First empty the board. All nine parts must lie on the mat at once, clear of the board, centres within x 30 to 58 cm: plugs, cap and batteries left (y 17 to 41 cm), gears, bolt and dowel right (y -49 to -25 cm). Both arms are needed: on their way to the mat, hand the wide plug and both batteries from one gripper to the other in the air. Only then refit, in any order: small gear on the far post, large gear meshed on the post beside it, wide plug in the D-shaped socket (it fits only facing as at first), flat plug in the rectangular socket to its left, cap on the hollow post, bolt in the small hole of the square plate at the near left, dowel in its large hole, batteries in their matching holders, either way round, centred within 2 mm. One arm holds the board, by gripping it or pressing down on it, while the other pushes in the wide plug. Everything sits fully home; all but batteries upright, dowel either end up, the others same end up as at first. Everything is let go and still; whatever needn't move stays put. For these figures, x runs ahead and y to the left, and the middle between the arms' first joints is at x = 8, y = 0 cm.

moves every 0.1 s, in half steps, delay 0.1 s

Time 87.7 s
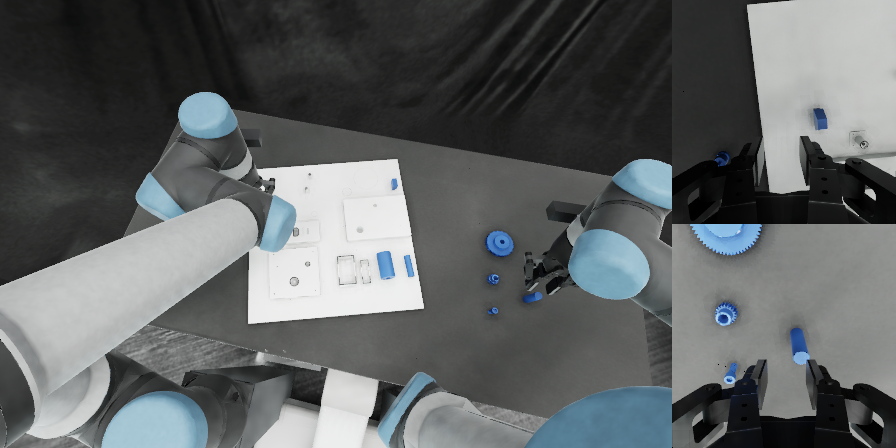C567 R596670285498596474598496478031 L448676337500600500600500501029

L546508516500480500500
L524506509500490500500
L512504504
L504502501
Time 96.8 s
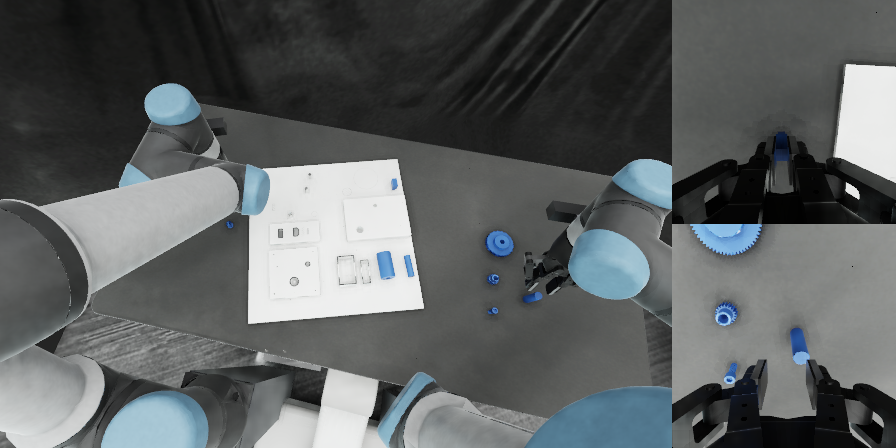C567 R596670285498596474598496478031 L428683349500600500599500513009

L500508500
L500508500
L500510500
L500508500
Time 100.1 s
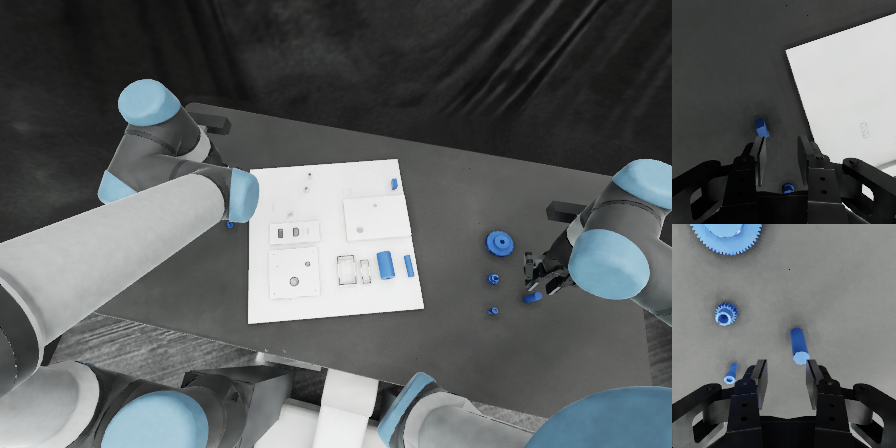C567 R596670285498596474598496478031 L432673346510599506596492474026

L502496497
L501496498
hold
hold
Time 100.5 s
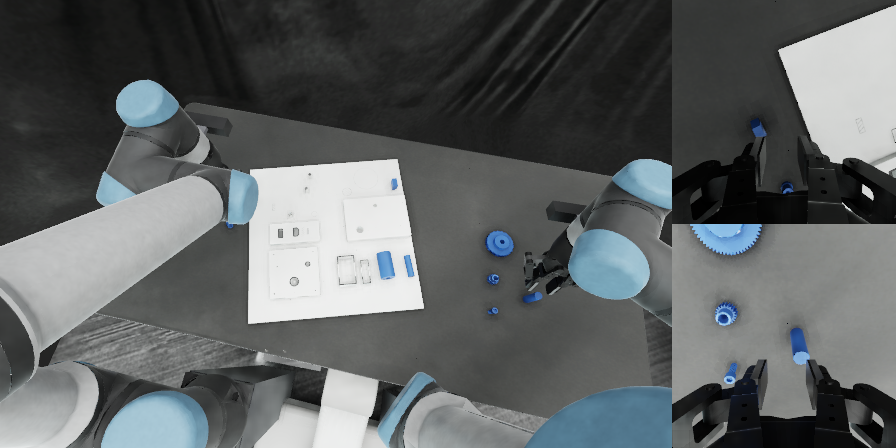C567 R596670285498596474598496478031 L432673346512599506595491471026

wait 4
R498498509
R494496531499496502500
R488490567496492505500
R475486608493488505500
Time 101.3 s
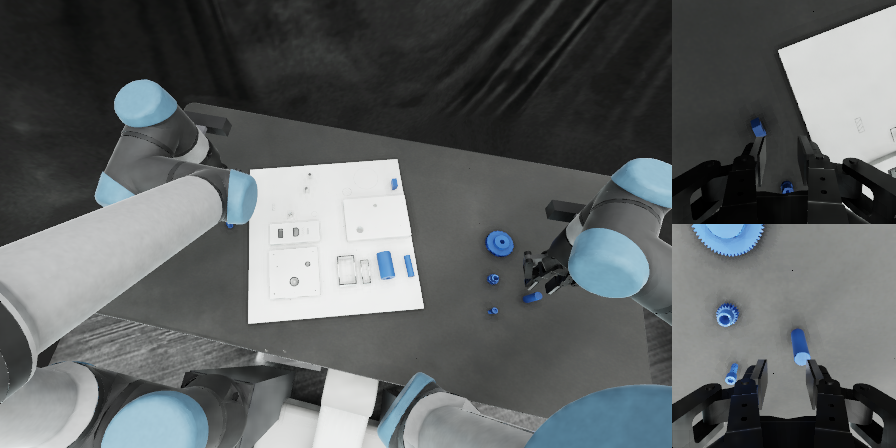C567 R596670286498596473598496479031 L432673346512599507595491471026

R459484651491484508500
R434486690488480508500
R403490719485478509500
R369498736481476508500
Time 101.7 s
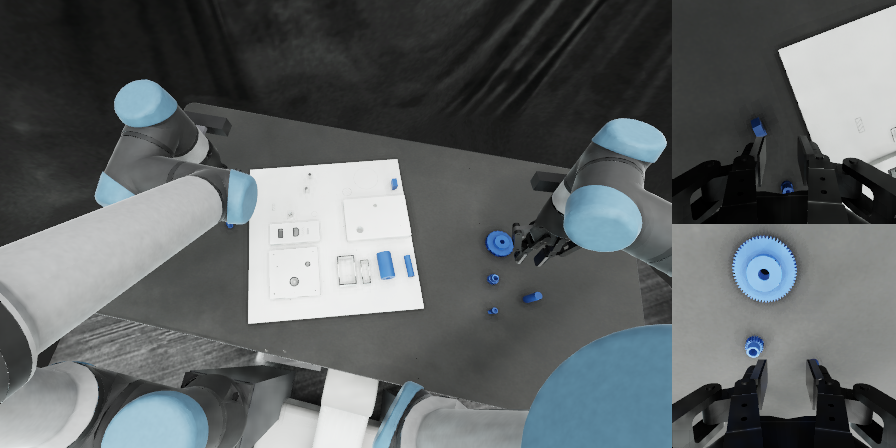C567 R592668302497595470599498485031 L432673346512599507595491471026

R386502685485480506500
R359510684483480505500
R333518679482478504500
R300528681480476502500
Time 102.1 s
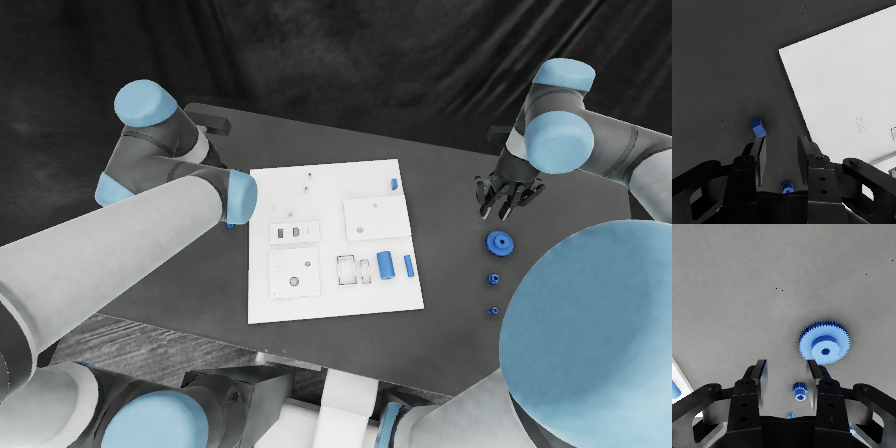C567 R577668326497593463600500494031 L432673346512599507595491471026

R335524640484482500500
R320530627486482499500
R315534608486482499500
R313538594486482499500
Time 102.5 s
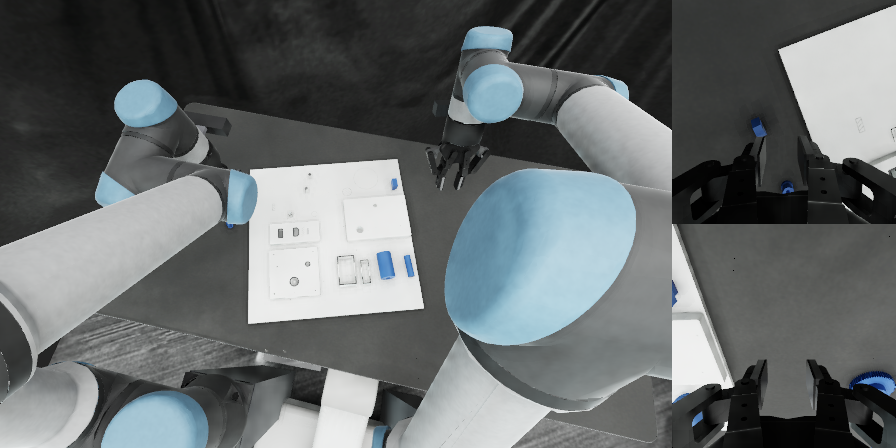C567 R556671345500590456600501503031 L432673346512599507595491471026

R324536577487484497500
R360530555490488497500
R406520535494492498500
R444512519496496499500
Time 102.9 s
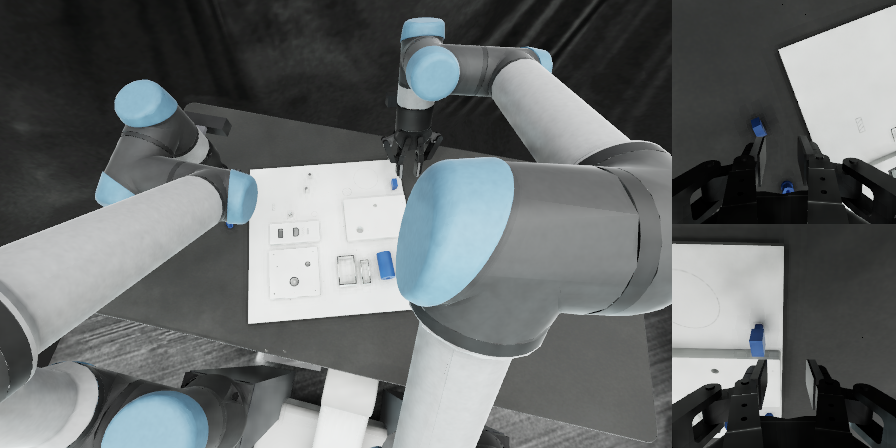C567 R536675355504587451600500509031 L432673346512599507595491471026

R471508510
R485504506
R492502504
R495502503
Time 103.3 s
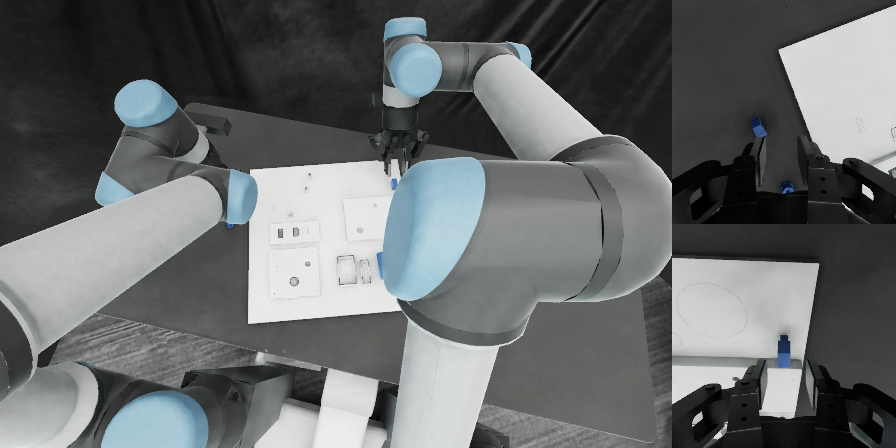C567 R531676356505587450599500511031 L432673346512599507595491471026

hold
hold
hold
hold
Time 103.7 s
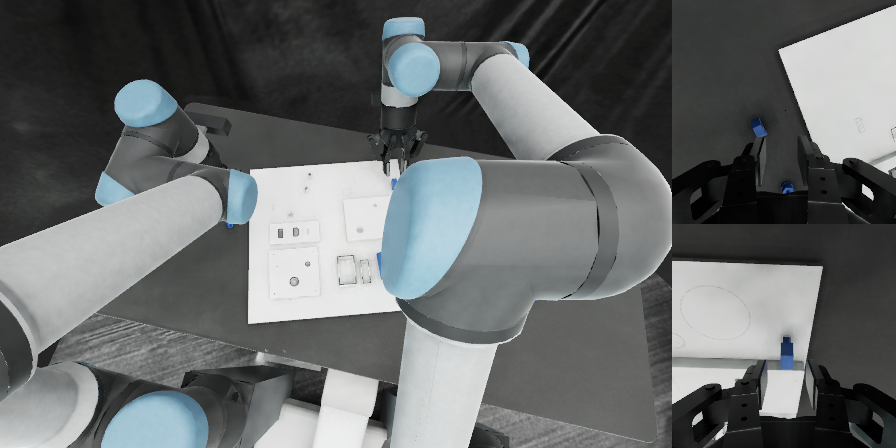C567 R530676357505586450599500511031 L432673346512599507595491471026

hold
R501500498
R501502498
R501504498
R501506498
R501508498
R502510497
R502512497
R501512496
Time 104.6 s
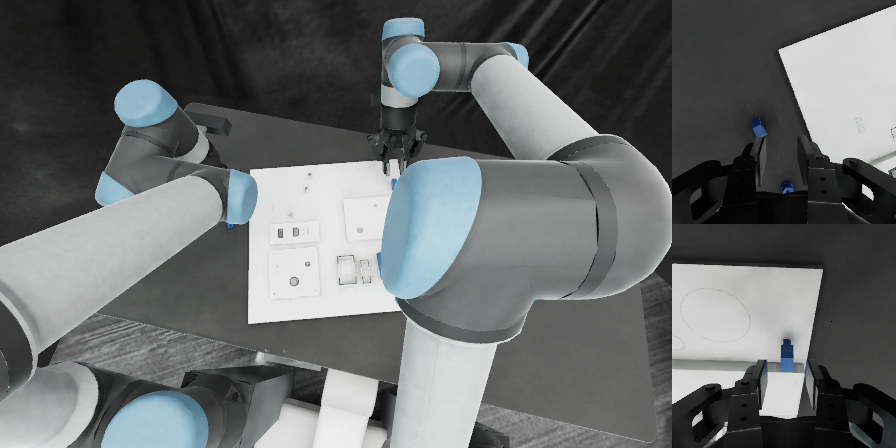C567 R530677357505587450599500511031 L432673346512599507595491471026

R501512496
R501512496
R502512497
R502512497
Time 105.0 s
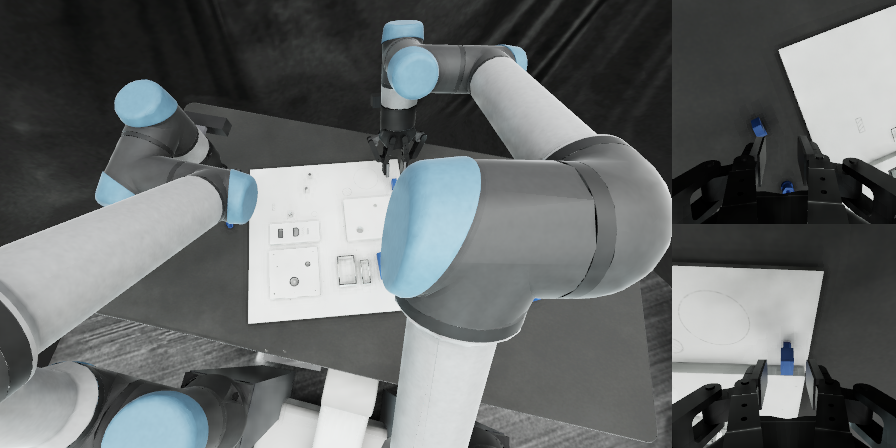C567 R530678357505587450599500511031 L432673346512599507595491471026

R502512497
R501512496
R501512496
R501512496
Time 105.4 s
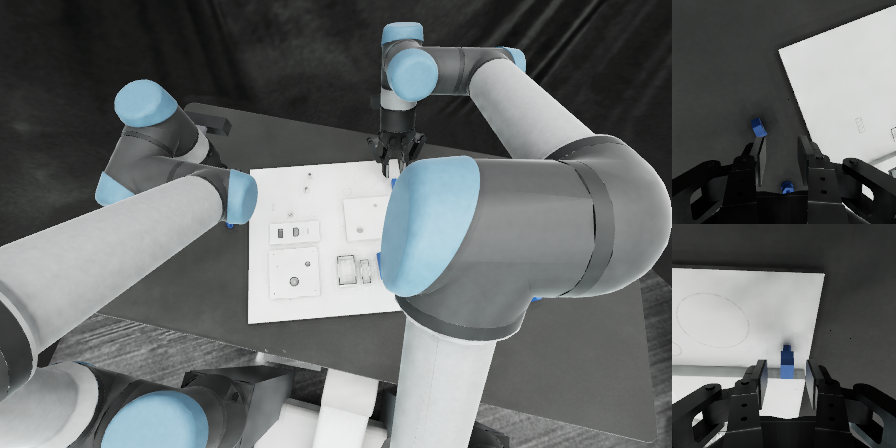C567 R530679357505587450599500511031 L432673346512599507595491471026

R501512496
R502512497500502500500
R502512497
R502512497
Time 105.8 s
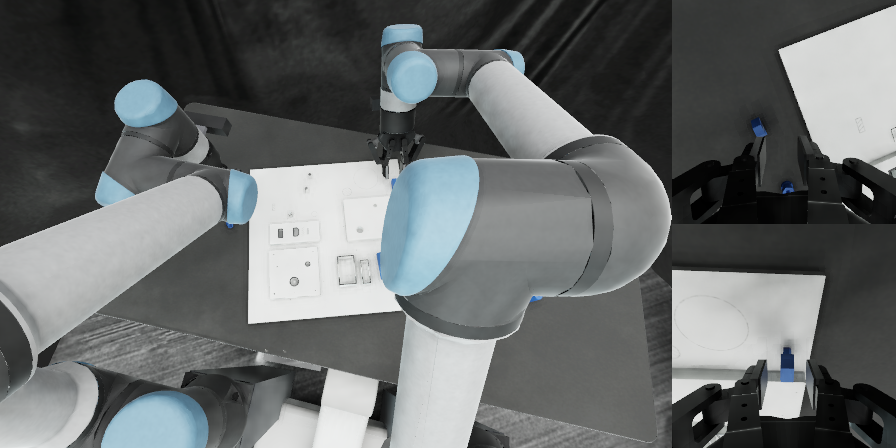C567 R530680357505587451599500511031 L432673346512599507595491471026

R502512497
R502512497
R502512497
R502512497
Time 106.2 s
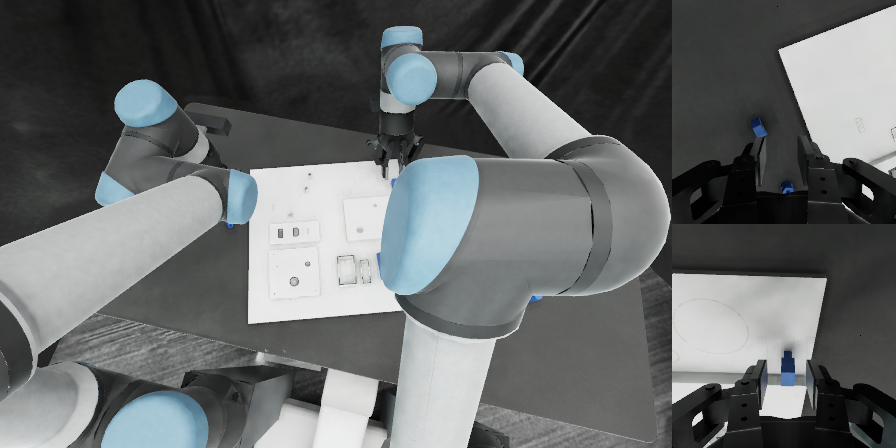C567 R530681357505587451599500510031 L432673346512599507595491471026

R504512495
R504512495
R504512495
R502512497
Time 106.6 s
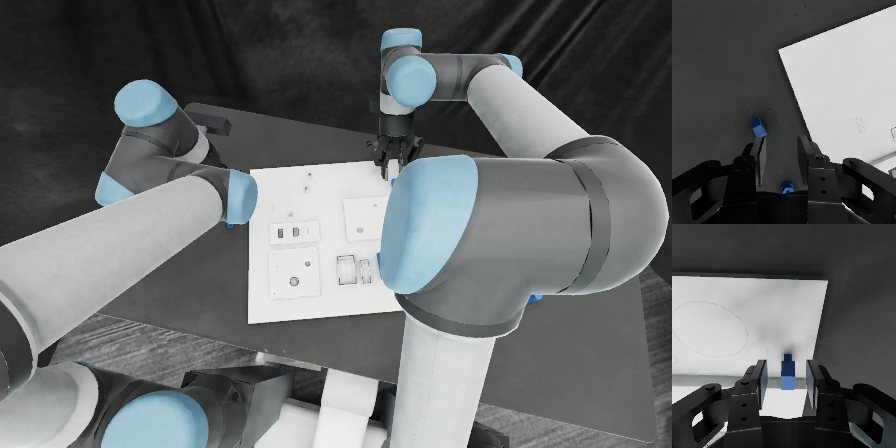C567 R530682357505587451599500510031 L432673346512599507595491471026

R502512497
R502512497
R502512497498502499500
R504512495
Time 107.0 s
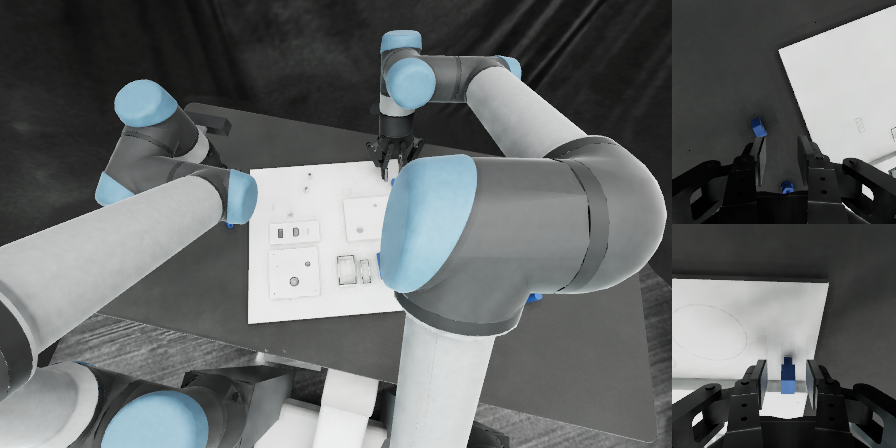C567 R530683357505587451599500510031 L432673346512599507595491471026

R504512495
R504512495
R502510497
R502508497
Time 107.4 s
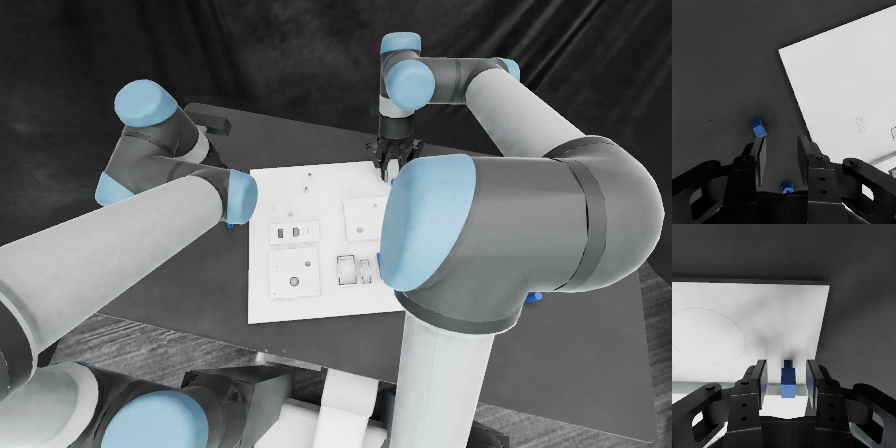C567 R530684356505587451600500510031 L432673346512599507595491471026

R502506497
R502506497
R502504497
R502504497
R502502497
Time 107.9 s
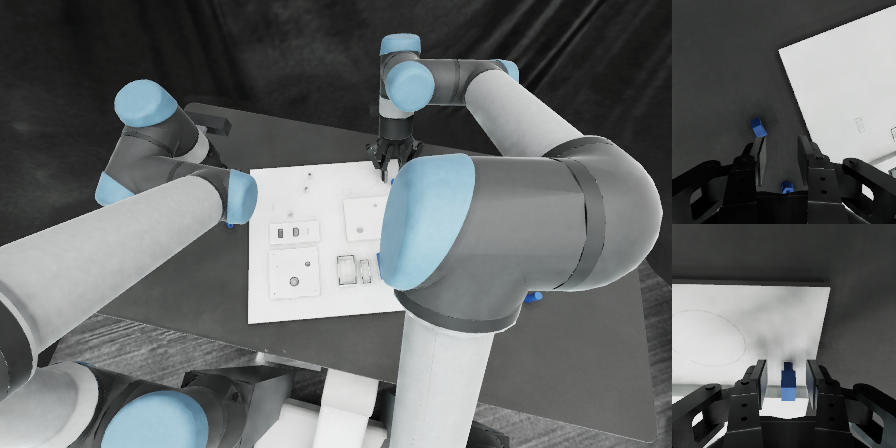C567 R530685356505587450600500509031 L432673346512599507595491471026

hold
hold
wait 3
R499498502500502500469
R499498502500502500469
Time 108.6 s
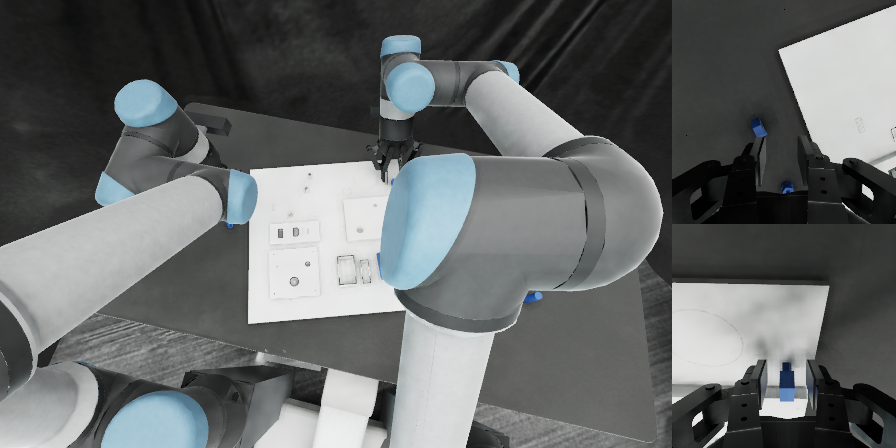C567 R530685356505586450600500509031 L432673346512599507595491471026

R499498502500500500469
hold
R500498503502500501479
R500498503502500501490
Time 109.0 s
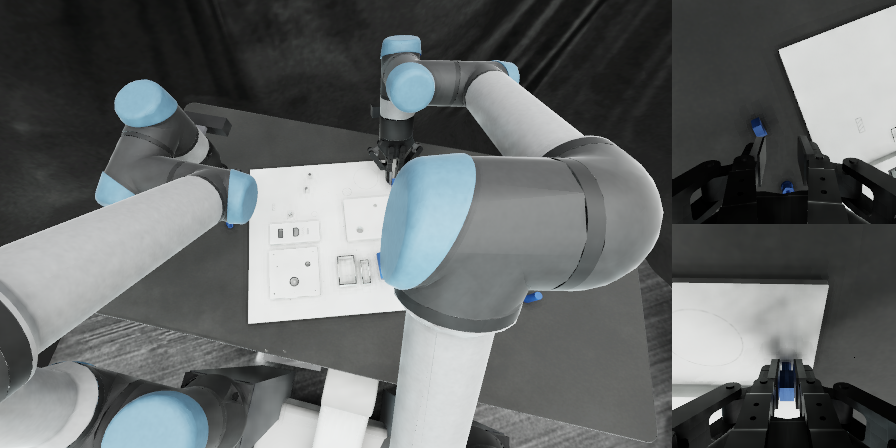C567 R530685356505586450600500509011 L432673346512599507595491471026

R500488503502500501489
R499478502500500500489
R497450500500516500490
R497422500500534500490
R491410495500548500490
R483408492500560500490
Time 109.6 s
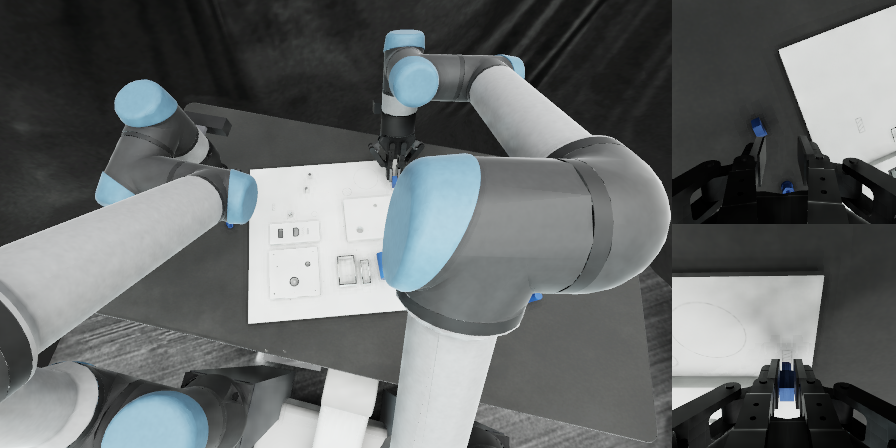C567 R530681356502586449600500503011 L432673346512599507595491471026

R474418487500564500490
R468428482500568500490
R474450484500552500490
R482466488500536500490
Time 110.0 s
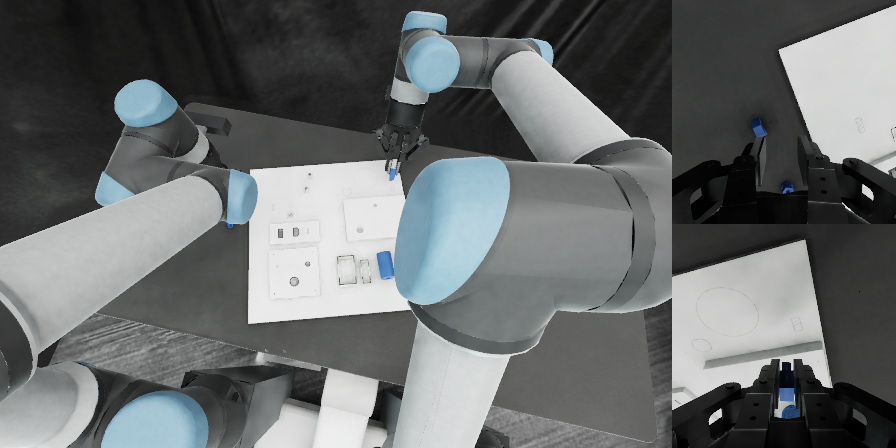C567 R528671355489586451597500478011 L432673346512599507595491471026

R489480491500520500490
R494488495501510498490
R498492496
R500496497
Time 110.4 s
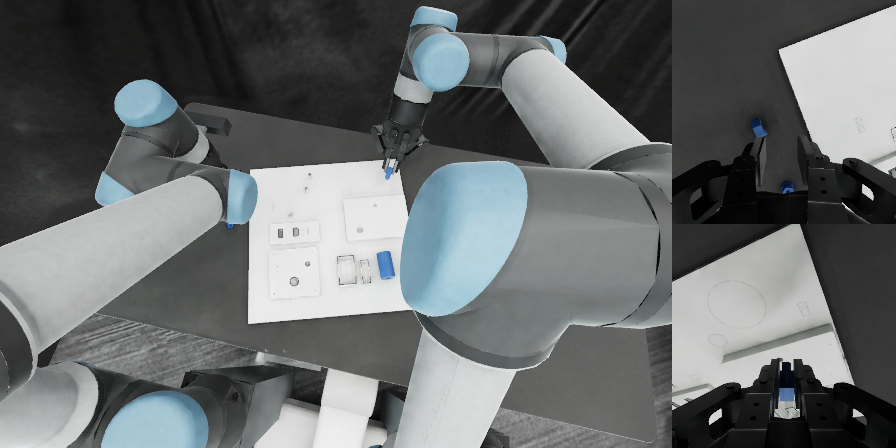C567 R526668354483586452594500466011 L432673346512599507595491471026

hold
hold
hold
hold
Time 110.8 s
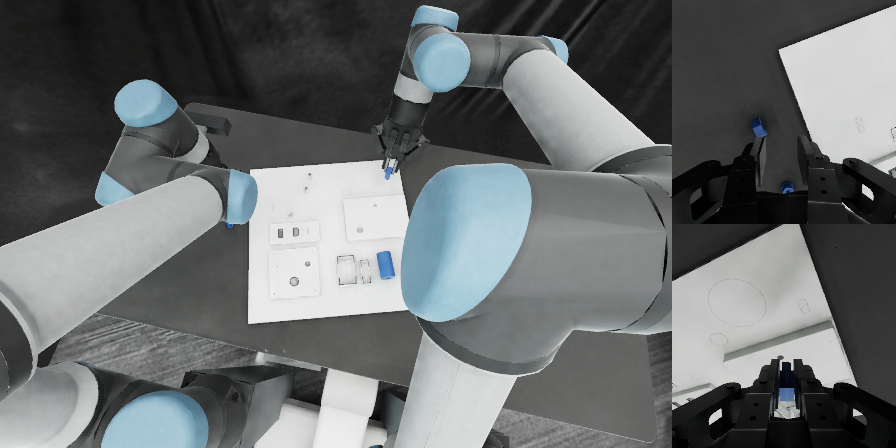C567 R526668353483587453594500465011 L432673346512599507595491471026

hold
R497502500
R493504499501504498490
R483506499502512497490
R470508496505522494490
R457510494509532492490
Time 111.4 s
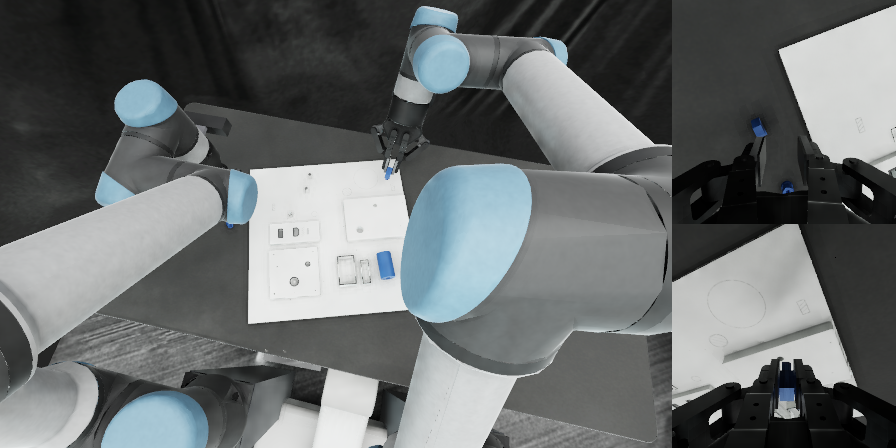C567 R525668353483587454593499464011 L432673346512599507595491471026

R445512489512542489490
R434514486513550487490
R424514480513558487490
R416512477514566488490
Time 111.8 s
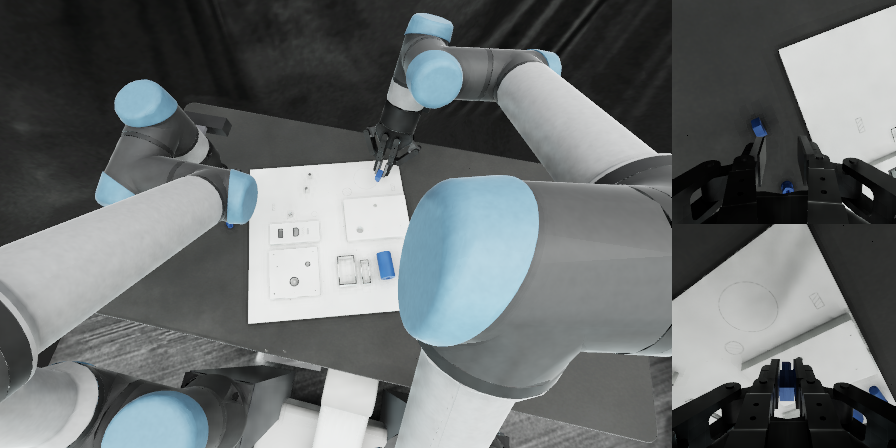C567 R520670352480590460586497450011 L432673346512599507595491471026

R408510471513572490490
R403508464513576493490
R400504459512578497490
R398502452511580499490
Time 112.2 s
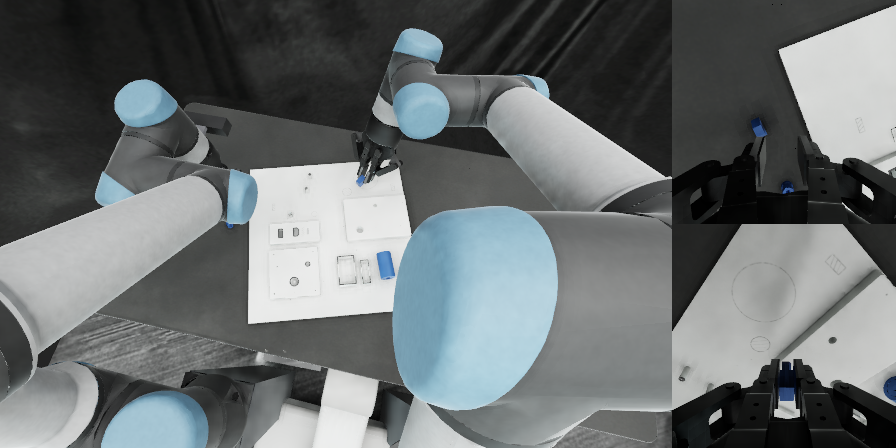C567 R510671349475593472568497427011 L432673346512599507595491471026

R397498446510582503490
R399494440507582508490
R401490434504580511490
R405486430502576514490
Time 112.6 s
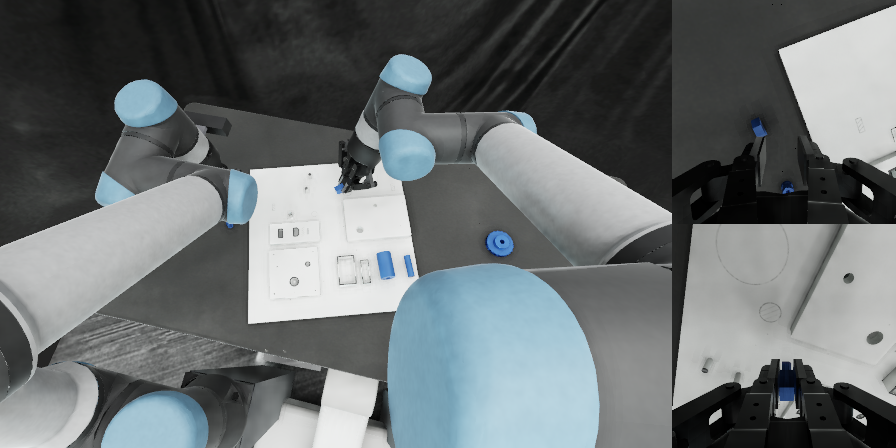C567 R499671344469594485544500410011 L432673346512599507595491471026

R410484426500572516490
R414482424499568517490
R422482425498562519490
R430482427497556520490
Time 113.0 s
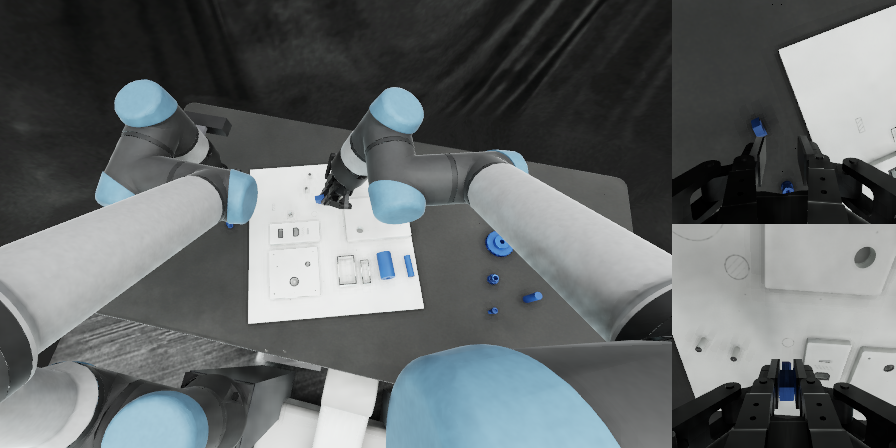C567 R487670335460592499510503401011 L432673346512599507595491471026

R440482434497548520490
R449484442496540518490
R460486450496532515490
R470490464497522510490
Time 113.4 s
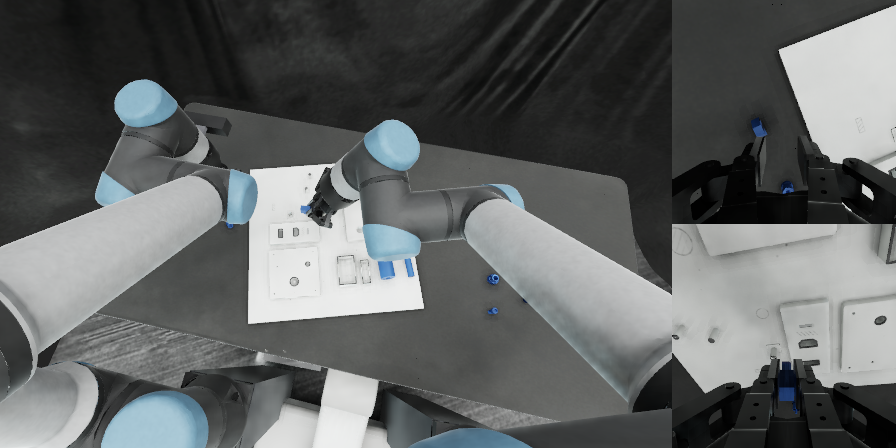C567 R480668327454588507488502401011 L432673346512599507595491471026

R479492475497514508490
R487496484498508506490
R490498490
R494498495
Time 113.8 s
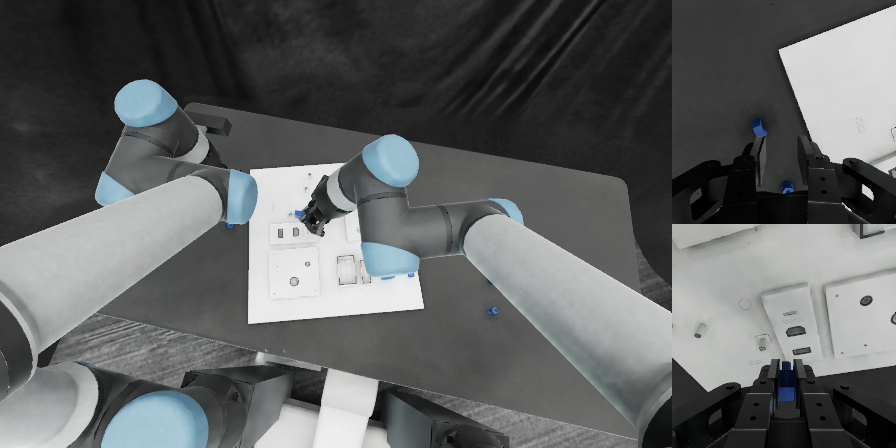C567 R478667324451587510481500402011 L432673346512599507595491471026

R495500496
R497500498
hold
hold
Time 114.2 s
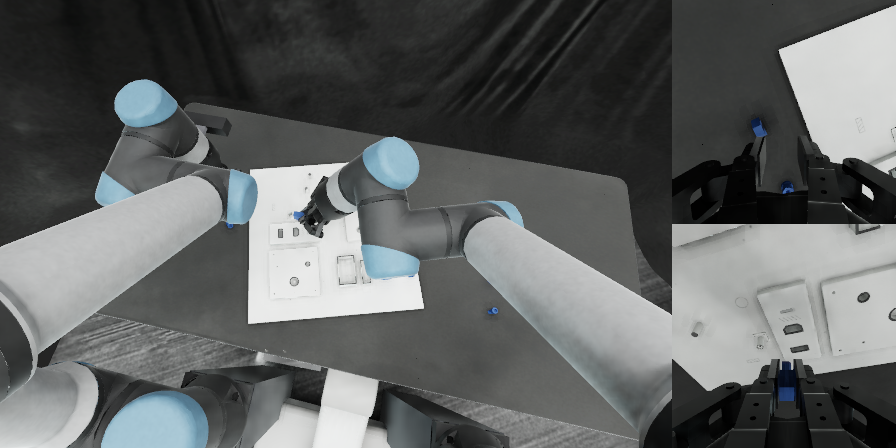C567 R477667323451586510480500402011 L432673346512599507595491471026

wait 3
L503500500
L508500496501508498500
L517498491501518496500
L528496487502532494500
L541494481503544490500
L550492476504556488500
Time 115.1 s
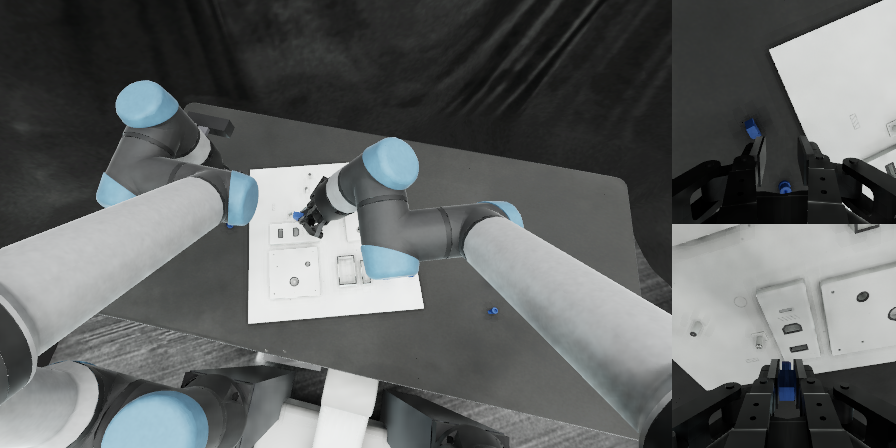C567 R477667323450586510480500402011 L434673345513599506593490465026

L559488470507568485500
L566486465509578482500
L571484462511584480500
L575482457513590477500
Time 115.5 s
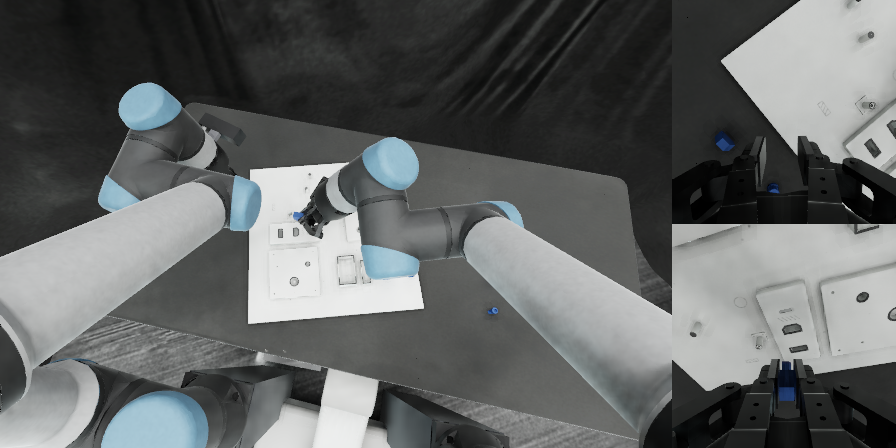C567 R477667323451586509480500402011 L441671342520598504580486442026

L579478455516594477500
L579478453518596474500
L578476450520596472500
L575474450521594473500
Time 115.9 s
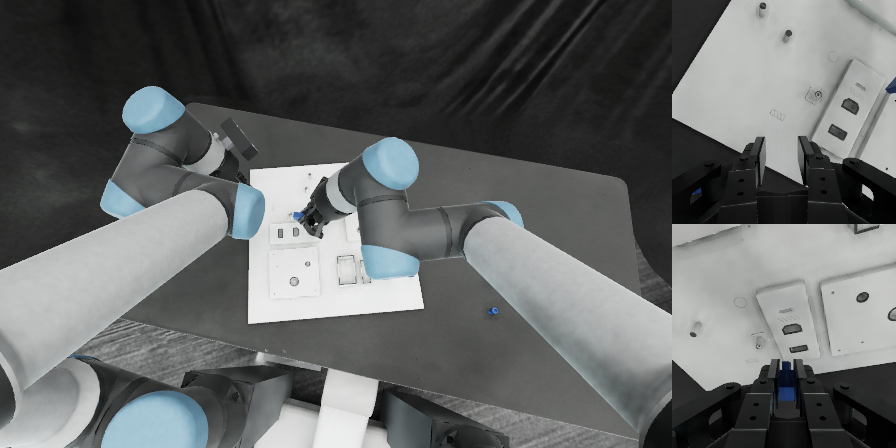C567 R477667323451586509480500402011 L450669337531595500550484415026

L573474450522590472500
L567474451524584473500
L562476454523576475500
L554478458521568476500
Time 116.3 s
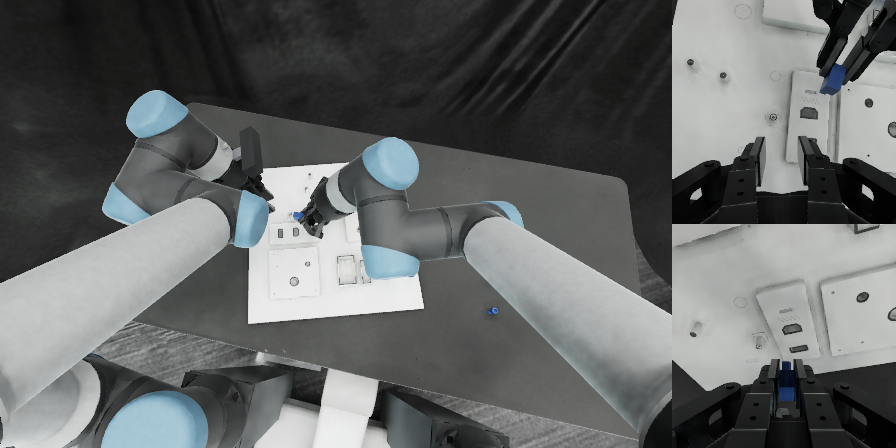C567 R477667323451586509480500402011 L459666331540591495513489402026

L546480465519558479500
L536482470516546482500
L526486477513534487500
L517492485506522492500
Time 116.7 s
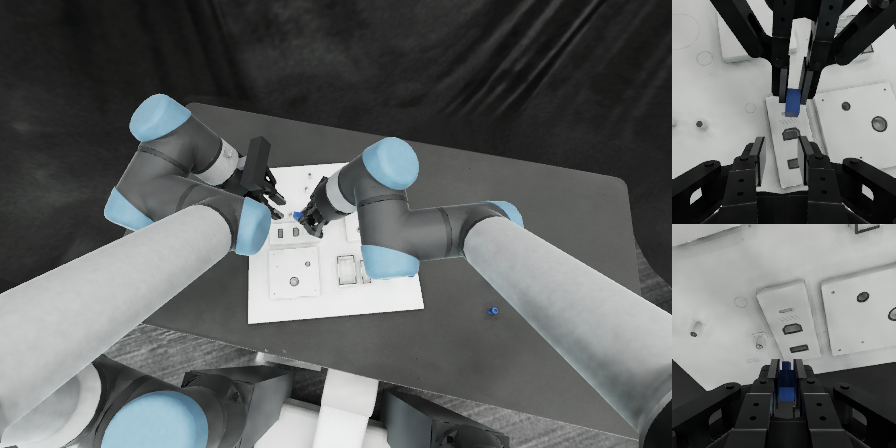C567 R477667323451586510480500402011 L465664327547588491487497401026

L509496492504512495500
L504498495501506498500
hold
hold
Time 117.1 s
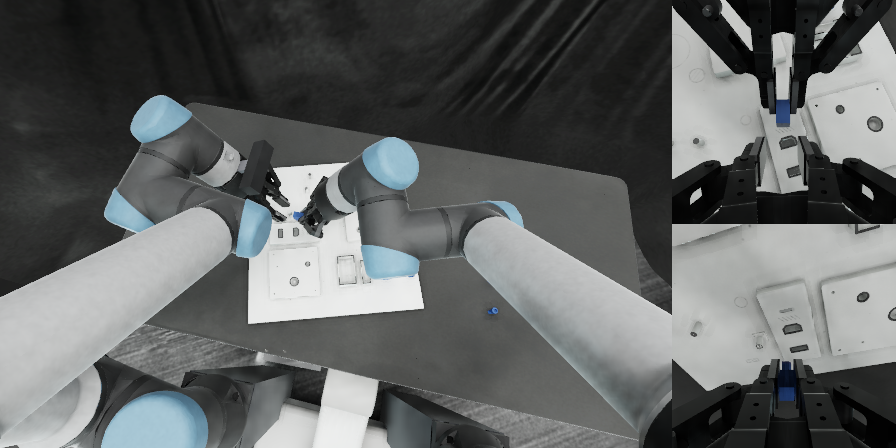C567 R477667323451586510480500402011 L466663325548587490480500402026

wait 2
L503500500
L503502500
L506502499
L506504499
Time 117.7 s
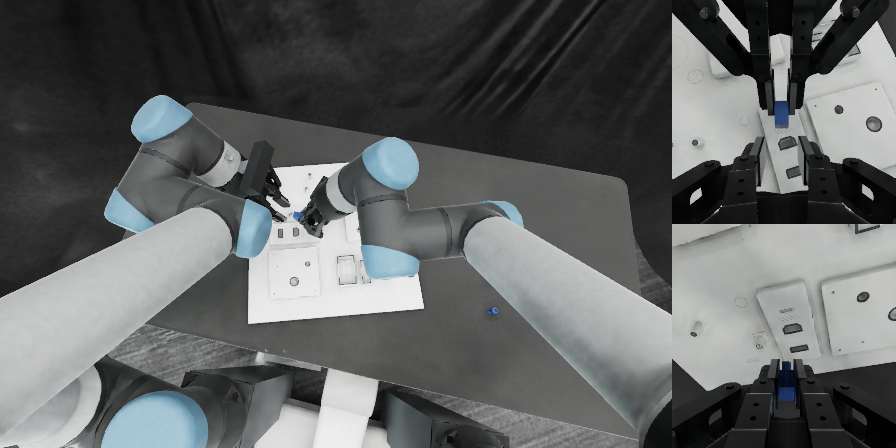C567 R477667323451586510480500402011 L466663325548587490480500402026

L506506499
L506506499
L506508499
L506508499
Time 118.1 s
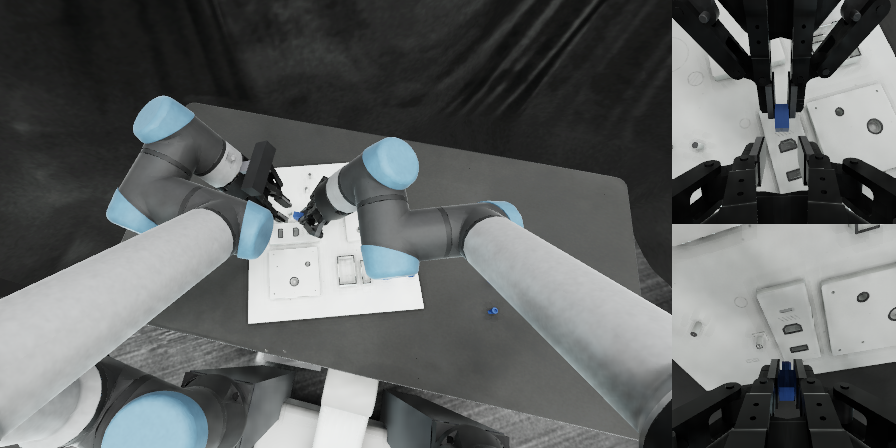C567 R477667323451586510480500402011 L467663325548587490480500402026

L507510498
L507510498
L507510498
L504510498
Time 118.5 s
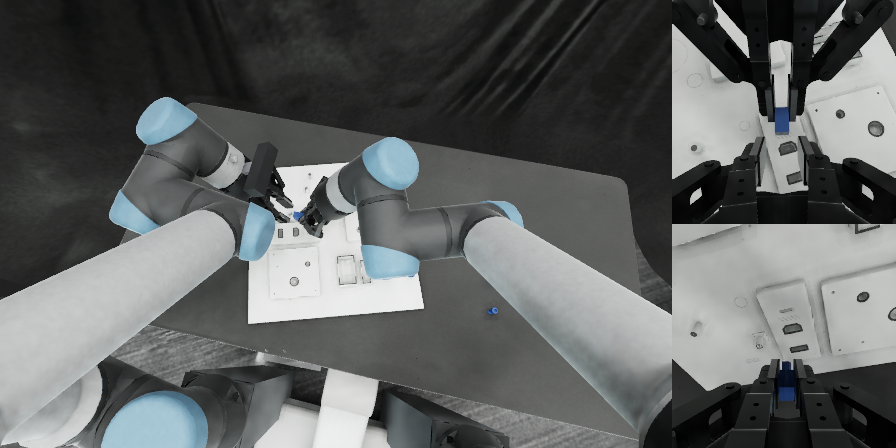C567 R477667323451586510480500402011 L468664325548587490480500402026

L504510498
L504510498
L506510499
L506510499
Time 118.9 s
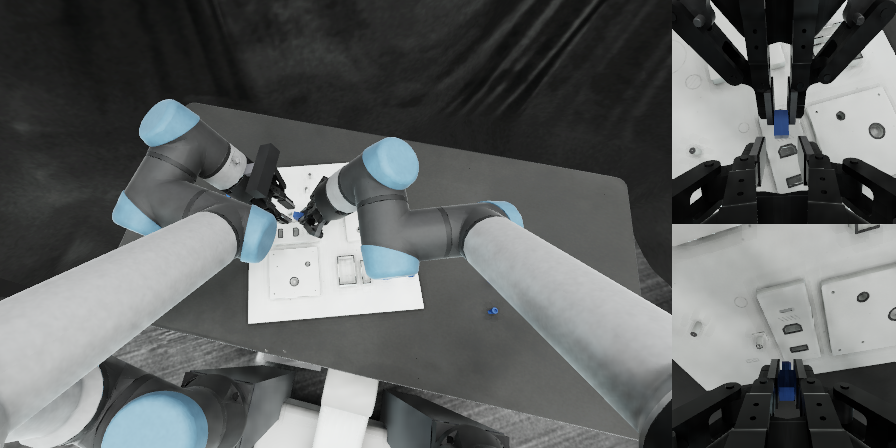C567 R477667323451586510480500402011 L469664325548587490480500402026

L506510499
L506510499
L504510498
L504510498
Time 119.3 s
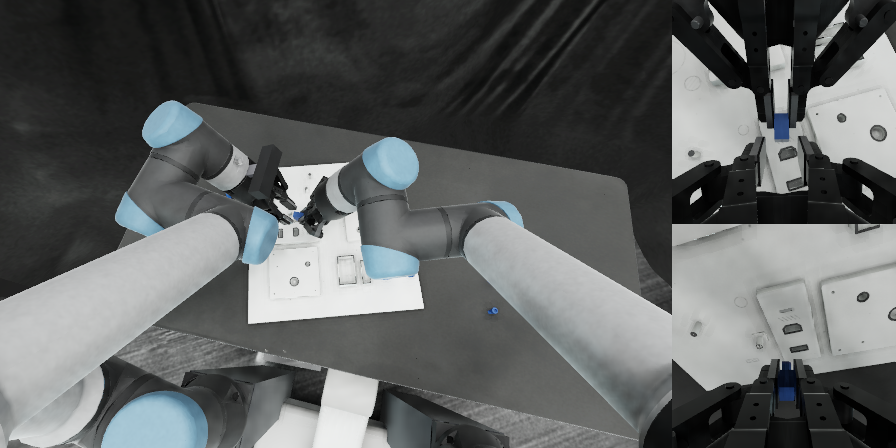C567 R477667323451586510480500402011 L470665324548587490480500402026

L504508498
L503508500
L500506500
L500506500
